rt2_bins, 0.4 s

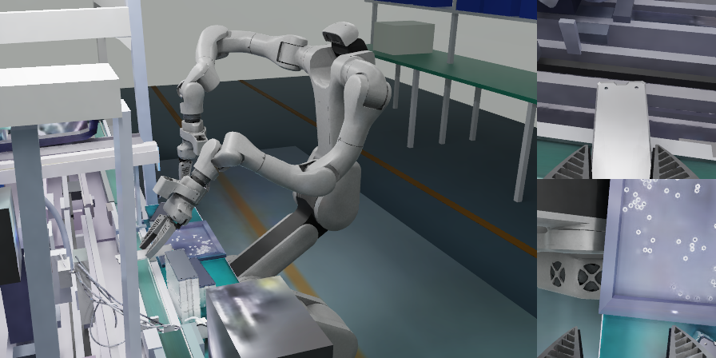R 166 -177 139, 0 1 -100, 100 5 0, 69. L 394 113 93, 66 6 -75, 9 -100 0, 48. Base. Camera 668 1675 870, -36 -87 -34, -92 38 0

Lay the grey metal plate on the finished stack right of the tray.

0 128 128 128 128 128 128 109 107 102 137 124 128 90 246 128 128 128
